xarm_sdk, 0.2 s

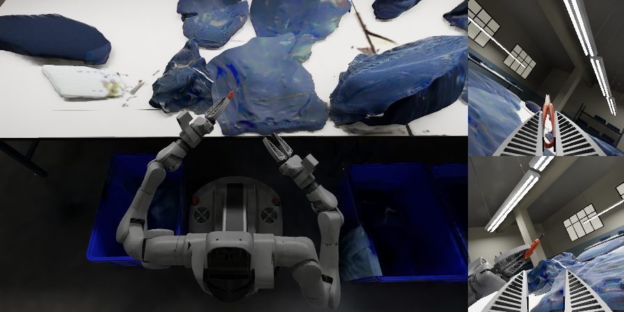R 460 -158 91, 74 62 27, 67 -64 -37, 51. L 597 32 171, 71 -67 23, -66 -51 55, 15. Camera -154 -37 990, 51 3 -86, 1 -100 -3
right.set_servo_cartesian([460.3, -157.7, 90.6, -53.8, -62.6, -83.0])
right.set_gripper_position(358)
left.set_servo_cartesian([597.1, 32.0, 170.8, 67.6, -53.1, 64.8])
left.set_gripper_position(105)

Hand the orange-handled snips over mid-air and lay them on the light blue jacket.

right.set_servo_cartesian([504.4, -133.1, 137.2, -58.4, -55.1, -69.5])
right.set_gripper_position(320)
left.set_servo_cartesian([600.1, 15.5, 193.9, 61.3, -43.6, 64.5])
left.set_gripper_position(0)
